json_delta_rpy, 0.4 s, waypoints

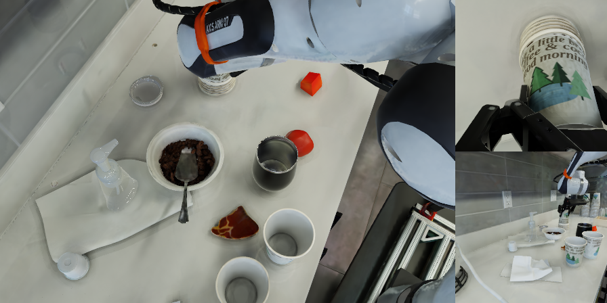R 616 -227 111, 35 -14 -93, 36 93 0, 69. Camera 242 255 789, 27 -38 -88, -81 -58 0

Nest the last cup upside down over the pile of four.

{"arm": {"position": {"x": -3.8, "y": 3.7, "z": -3.0}, "rotation": {"roll": 0.3, "pitch": 0.3, "yaw": 0.5}, "grip": 0.93}}
